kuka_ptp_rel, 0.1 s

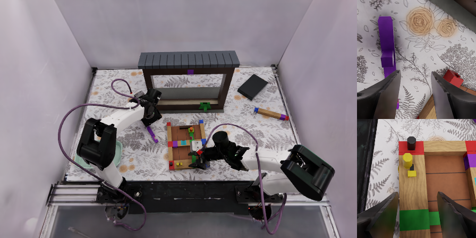R joints 49 75 19 26 -37 -23, 137 -9 66, 0 92 -40, 100 3 6, 48. L joints -25 98 66 -36 -18 -54, 346 175 64, 45 13 -88, 52 -84 14, 39. Camera -179 23 949, 51 2 -86, 0 -100 -2

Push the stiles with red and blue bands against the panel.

R: GRIP(47.4)
L: PTP_REL {A1 0.18, A2 0.04, A3 -0.28, A4 -0.13, A5 -0.52, A6 0.35}
L: GRIP(39.7)
